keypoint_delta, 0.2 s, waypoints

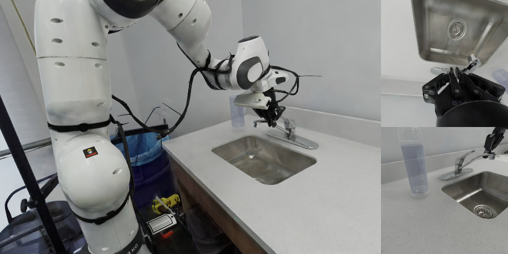R 280 297 746, 27 94 21, -59 -1 81, 13. Camera 426, -5 33 94, 99 16 0

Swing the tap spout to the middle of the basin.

R528498530503499494499500502
